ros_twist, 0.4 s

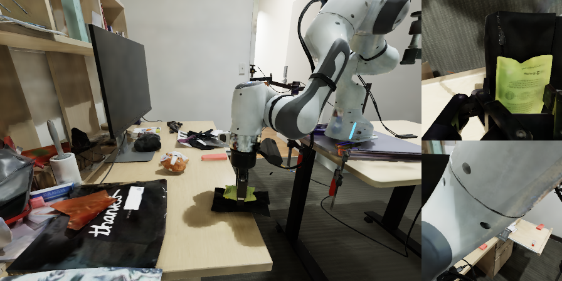R 577 307 16, 1 1 -100, 26 97 1, 66. Camera 740 813 397, -12 -93 -35, -99 13 0

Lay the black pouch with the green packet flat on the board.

twist: {linear: {x: 0.000, y: 0.000, z: 0.057}, angular: {x: 0.00, y: 0.00, z: 0.00}}
gripper: {position: 0.026}
